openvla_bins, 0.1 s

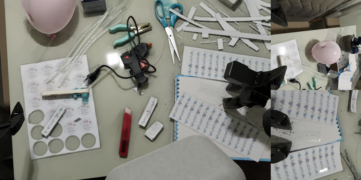R 279 14 1111, -32 9 94, 33 -92 20, 30. L -341 22 927, 9 -64 76, 99 11 -2, 92. Camera 1111, 0 -22 -98

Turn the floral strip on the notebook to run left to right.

128 128 128 128 128 128 122 128 128 128 128 128 128 255
